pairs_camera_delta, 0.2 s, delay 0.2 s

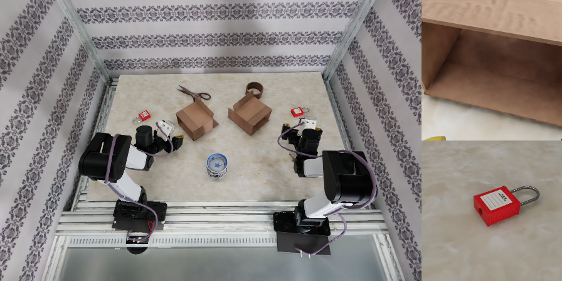R 376 -55 982, 21 -63 75, 98 15 -15, 93. L -151 -28 1022, 58 -41 70, 79 50 -36, 51. Camera 925, -2 -50 -87

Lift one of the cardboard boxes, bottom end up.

L: position x=+12 y=+7 z=-10 rotation rx=+2.2 ry=+3.1 rz=+5.7 grip=-1
